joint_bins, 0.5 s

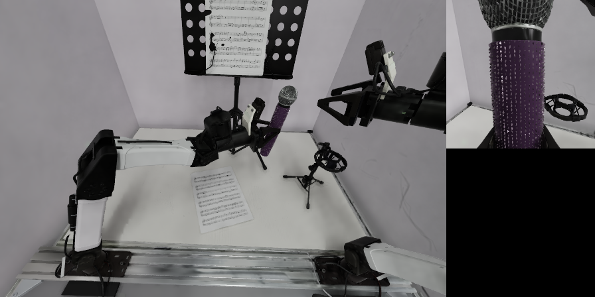R joints 18 55 90 -46 -27 -4, 222 -246 485, 69 70 -18, -71 70 1, 79. L joints -59 115 93 29 12 -3, 295 -151 347, 33 -94 9, -95 -32 3, 37. Camera -178 1 665, 76 1 -65, 3 -100 1

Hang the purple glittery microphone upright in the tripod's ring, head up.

128 128 128 128 128 128 217 125 144 149 126 132 128 0
